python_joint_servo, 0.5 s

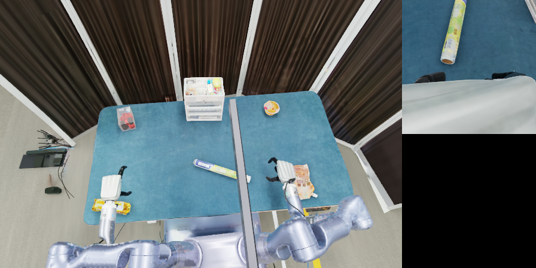R joints 15 -80 3 -114 -60 83 -30, 332 -289 135, 35 57 -74, 93 -27 23, 64, tips -5 84 127, -14 137 140, -22 84 85, -38 77 76, -54 79 68. L joints -5 -70 -2 -96 85 87 2, 325 376 197, 47 -42 -78, 87 7 48, 103, tips -5 65 140, 3 155 141, 19 82 84, 32 76 70, 49 80 63. Camera -8 56 1256, 45 -3 -89, -9 -100 -1
right.servo_j([0.258, -1.389, 0.061, -1.982, -1.054, 1.457, -0.526])
right.gripper.move(0.064)
right.move_thumb(-0.005, 0.084, 0.127)
right.move_index(-0.014, 0.137, 0.140)
right.move_middle(-0.022, 0.084, 0.085)
right.move_ring(-0.038, 0.077, 0.076)
right.move_little(-0.054, 0.079, 0.068)
left.servo_j([-0.092, -1.217, -0.029, -1.675, 1.478, 1.512, 0.033])
left.gripper.move(0.103)
left.move_thumb(-0.005, 0.065, 0.140)
left.move_index(0.003, 0.155, 0.141)
left.move_middle(0.019, 0.082, 0.084)
left.move_ring(0.032, 0.076, 0.070)
left.move_little(0.049, 0.080, 0.063)

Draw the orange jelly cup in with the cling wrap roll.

right.servo_j([0.301, -1.546, 0.137, -2.003, -0.847, 1.421, -0.541])
right.gripper.move(0.065)
